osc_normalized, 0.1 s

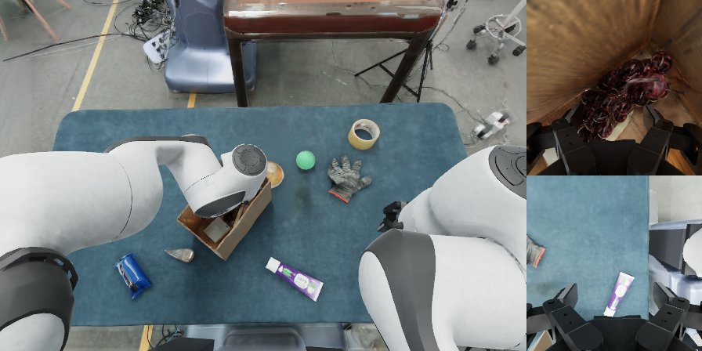R 319 -248 298, -6 0 -100, -100 -1 6, 85. L 492 85 43, 6 20 -98, 36 -92 -16, 69. Camera 225 -29 847, 40 4 -91, 6 -100 -2

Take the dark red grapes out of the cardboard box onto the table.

[0.000, 0.000, 0.000, 0.000, 0.000, 0.000, -1.00, 0.002, 0.007, 0.009, 0.004, -0.001, 0.000, 0.35]
